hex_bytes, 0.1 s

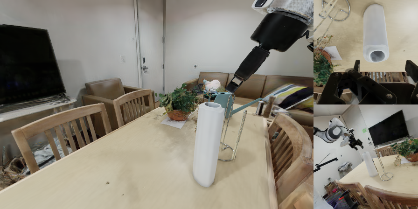R 203 86 337, -33 91 26, -61 0 -79, 83. Camera 424, 0 36 93, 100 1 0

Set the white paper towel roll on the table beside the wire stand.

done
